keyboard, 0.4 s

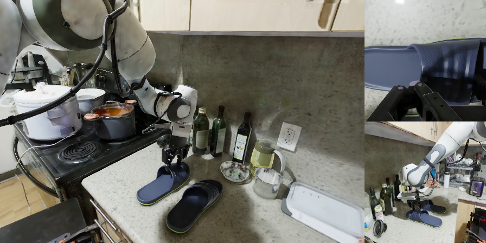R -24 499 633, -15 98 -15, 70 22 68, 58. Camera 559, 1 41 91, 100 -3 0

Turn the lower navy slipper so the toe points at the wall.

> z30
